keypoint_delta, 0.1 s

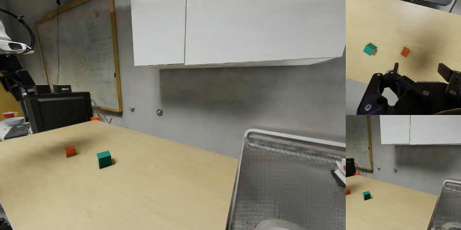R -587 83 533, 20 97 9, -93 16 32, 88. Camera 365, 0 24 97, 100 -2 0

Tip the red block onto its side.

R502507507501498496499502489
